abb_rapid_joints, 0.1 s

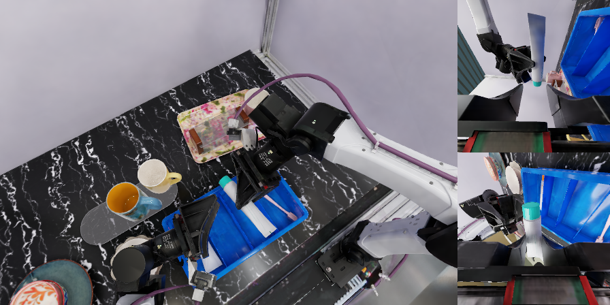R joints 16 87 75 -58 -42 28, 247 -102 211, 6 72 -69, -4 -69 -72, 31. L joints -34 104 40 72 65 78, 273 -41 214, -16 -99 6, -6 -6 -100, 56. Camera 153 2 757, 35 -24 -91, -56 -83 0
T_ROB_R: MoveAbsJ [15.8,87.0,75.4,-58.5,-42.4,27.6], vmax, fine, tool0;
T_ROB_R: g_MoveTo 31.4;
T_ROB_L: MoveAbsJ [-33.8,103.5,40.1,72.4,65.3,78.3], vmax, fine, tool0;
T_ROB_L: g_MoveTo 55.9;

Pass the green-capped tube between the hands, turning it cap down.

T_ROB_R: MoveAbsJ [15.0,85.3,73.8,-57.7,-45.7,26.5], vmax, fine, tool0;
T_ROB_R: g_MoveTo 0.0;
T_ROB_L: MoveAbsJ [-34.6,104.9,41.6,72.2,64.9,79.0], vmax, fine, tool0;
T_ROB_L: g_MoveTo 56.0;
